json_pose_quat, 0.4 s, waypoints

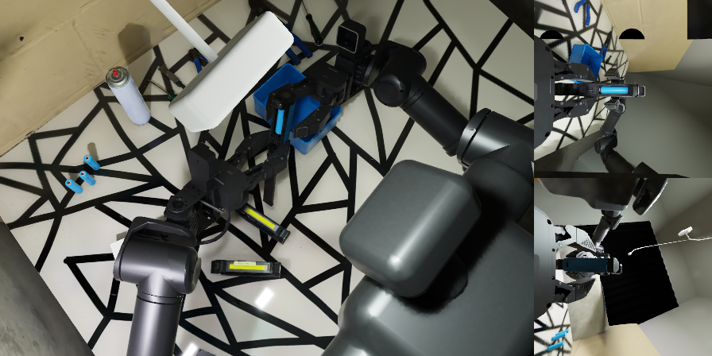R 345 -119 314, 5 95 30, 97 2 -23, 64. L 336 -95 274, -7 -94 -32, -97 -1 23, 36. Camera 130 190 1201, 18 -22 -96, -78 -63 0
{"right": {"position": [0.345, -0.119, 0.314], "rotation": [0.622, -0.473, -0.353, -0.515], "gripper": 0.064}, "left": {"position": [0.336, -0.095, 0.274], "rotation": [0.472, 0.623, -0.521, 0.341], "gripper": 0.036}}

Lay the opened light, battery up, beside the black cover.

{"right": {"position": [0.347, -0.183, 0.287], "rotation": [0.584, -0.514, -0.376, -0.504]}, "left": {"position": [0.321, -0.057, 0.274], "rotation": [0.441, 0.593, -0.596, 0.314], "gripper": 0.000}}
